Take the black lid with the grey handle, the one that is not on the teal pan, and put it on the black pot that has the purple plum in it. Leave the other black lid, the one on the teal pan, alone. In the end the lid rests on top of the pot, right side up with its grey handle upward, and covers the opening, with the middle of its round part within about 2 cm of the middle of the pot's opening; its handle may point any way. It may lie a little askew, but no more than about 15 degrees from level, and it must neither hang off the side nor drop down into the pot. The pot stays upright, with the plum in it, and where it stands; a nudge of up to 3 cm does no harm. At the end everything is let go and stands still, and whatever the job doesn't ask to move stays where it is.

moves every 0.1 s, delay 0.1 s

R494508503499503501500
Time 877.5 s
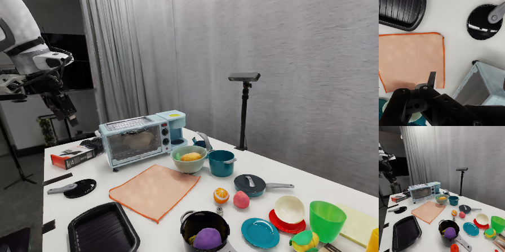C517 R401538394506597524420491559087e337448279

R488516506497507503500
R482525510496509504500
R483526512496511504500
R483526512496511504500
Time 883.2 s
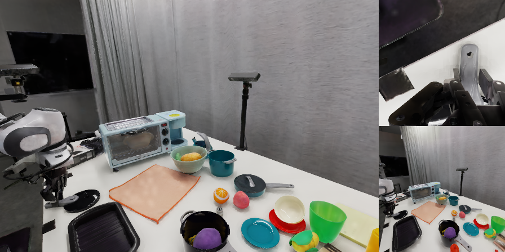C517 R371611394483599497484500599028e372454329

R500500500500500500473
R500500500500500500473
R500500500500500500473
R500491500
R501482500
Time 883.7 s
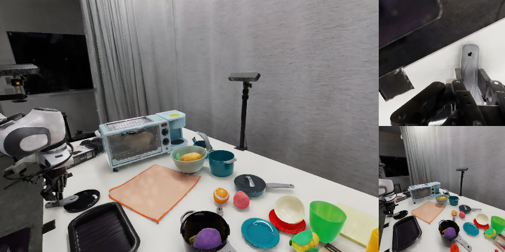C517 R371611394483599497484500599026e371453327

R502464499
R503454498
R508451495500501501490
R513455492
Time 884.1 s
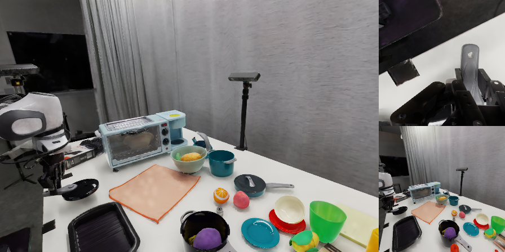C517 R372597394483599498485500599026e362448318

R520467489500502501490
R523476488
R526486486
R528489485500501500490
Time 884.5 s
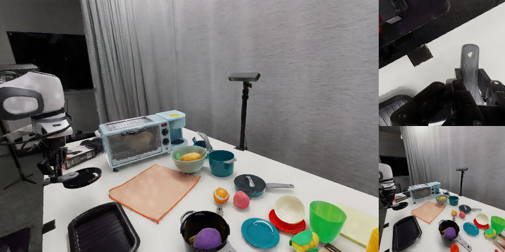C517 R381584390483598498487500599026e353446307

R530494484
R530497483499501500490
R531500483
R531500484500501500490
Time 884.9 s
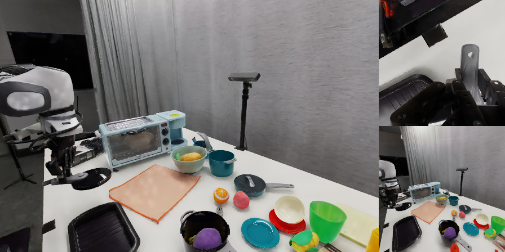C517 R394582383483599498489500599026e353445305

R530500486500502500490
R530500485
R531500485
R531500485500501501490
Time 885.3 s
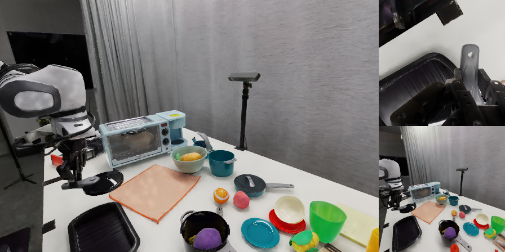C517 R406582377483599498491500600026e356445305

R530500485
R530500485500501500490
R530501485
R531500485500501500490
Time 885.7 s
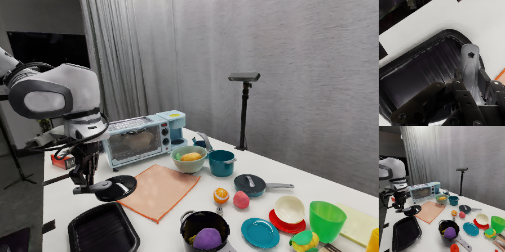C517 R419582370483599499493500600026e361446305

R531500485
R531500485500501501490
R530500486
R531500486500501501490
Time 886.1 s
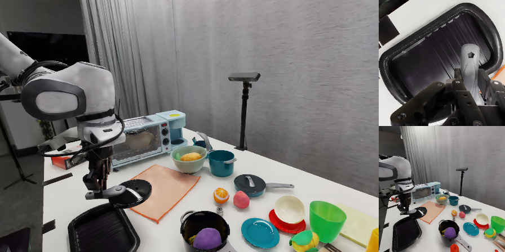C517 R432583363483598499495500600026e367446306

R531500485500502500490
R531500485
R530500485
R530500486500501501490
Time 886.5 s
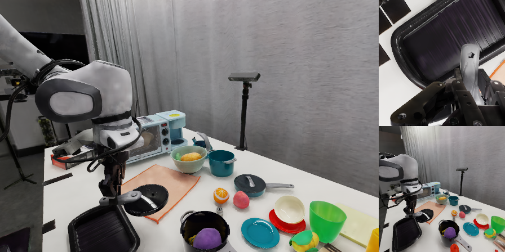C517 R445583357483599500497500600026e374448307

R531500485
R531500485500501500490
R531500486
R530499486500501501490
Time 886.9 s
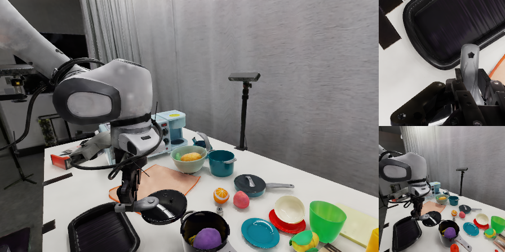C517 R458584350483599500499500600026e381450307

R531499486500502501490
R530499486
R517500492
R513500494
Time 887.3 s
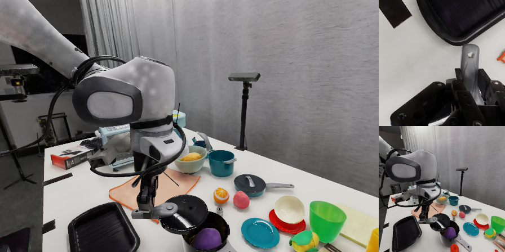C517 R470584344483598500501500600026e388453308

R514499494
R517499492500501500490
R513499494
R506499498
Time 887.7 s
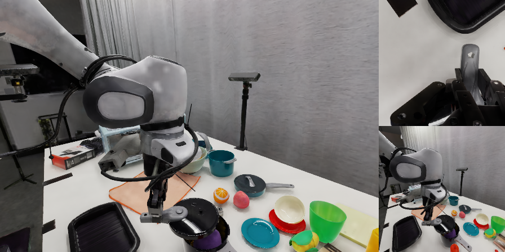C517 R476584341483598500502500600026e391454308

R505499498
R506499497
R508499497
R507499497
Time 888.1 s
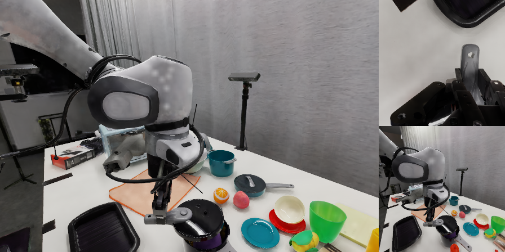C517 R478584340483599500502500600026e393455308

R506499497
R506499497
R504499499
hold
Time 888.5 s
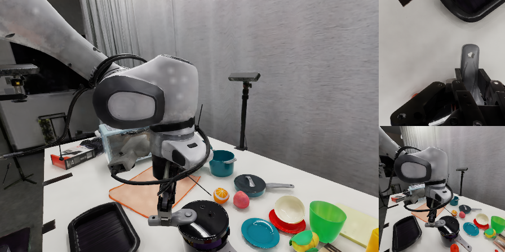C517 R481584338483599500502500600026e394456308

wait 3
R501504502
R502508504
R502509504
R502508503
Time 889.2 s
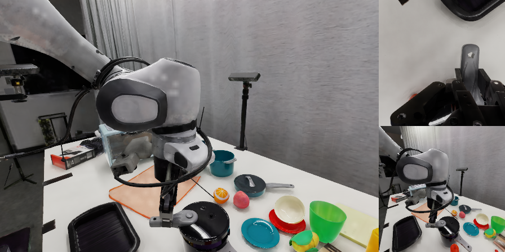C517 R481586339482598500501500600026e396457308

R501506501
R501506501
R501508501
R501507501
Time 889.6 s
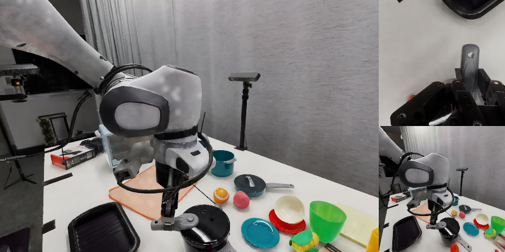C517 R482589339482598500501500600026e397458309

R500506501
R500503501
hold
hold
